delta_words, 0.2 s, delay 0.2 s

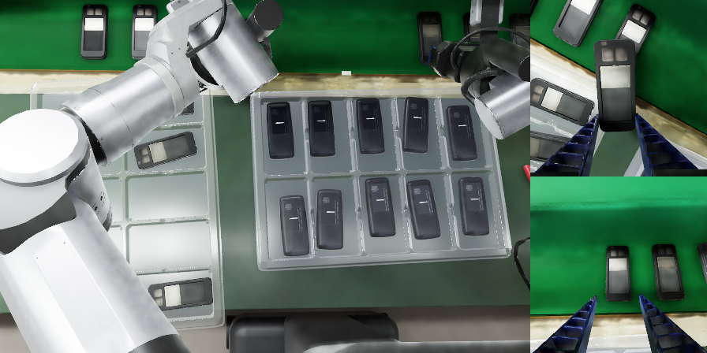R 382 793 394, -1 75 67, 100 0 2, 56. L -53 794 335, -16 94 31, 86 -3 51, 47. Camera 862, 6 98 19, 100 -6 0

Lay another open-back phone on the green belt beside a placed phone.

R right 0 close 1 L right 45 down 16 away 38 tipaway 1 cw 16 tipleft 1 close 5
